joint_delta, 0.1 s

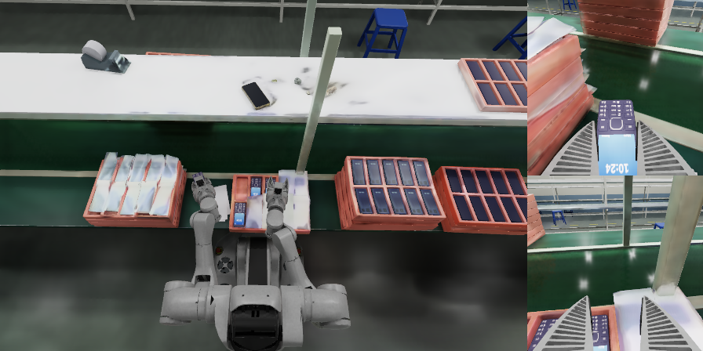R joints -88 0 -23 -123 18 -50 -41, 623 -97 123, 90 -9 -42, -11 -99 -1, 69. L joints 81 -5 -1 -121 -23 65 42, 627 305 83, 74 32 -59, 41 -91 1, 54. Camera -105 -15 1394, 51 0 -86, 1 -100 1

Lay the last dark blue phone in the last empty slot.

R475485519455505483513502 L528519538476501483480489
